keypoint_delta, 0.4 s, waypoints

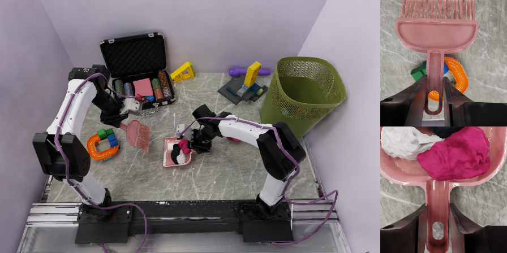R 56 897 435, -46 89 0, 1 1 100, 26. L -252 749 472, 40 92 -1, -1 -1 -100, 21. Camera 947, 2 85 52, 100 -3 0

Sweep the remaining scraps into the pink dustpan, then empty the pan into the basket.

R523500501470483529470482476 L499501500502499522501499479
